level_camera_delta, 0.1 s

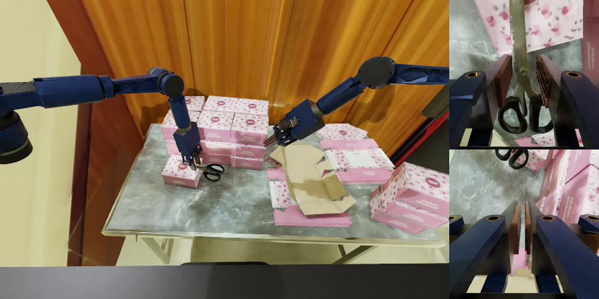R 149 465 461, -55 82 14, -13 -26 96, 4. L -114 596 475, 9 100 -4, 44 0 90, 24. Base. Camera 720, 0 73 68, 100 0 0

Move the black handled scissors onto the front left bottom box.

R500500500500500500501 L489502503500496500479
